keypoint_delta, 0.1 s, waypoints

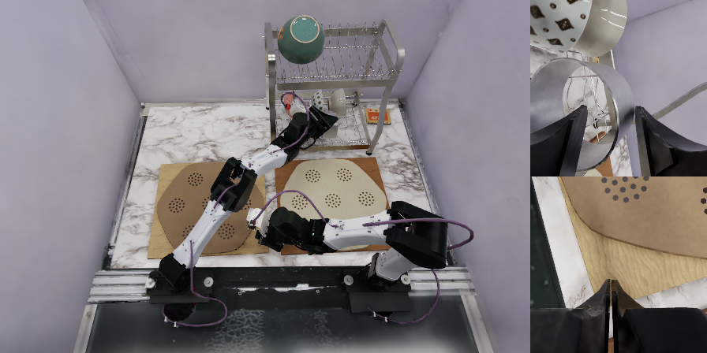R -17 916 285, -76 63 18, 24 0 97, 0. L 236 838 715, 64 11 76, 37 -91 -18, 51. Camera 972, 0 87 50, 100 0 0

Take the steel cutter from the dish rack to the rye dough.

R501501500499498501499498501 L496490510475483518509485498
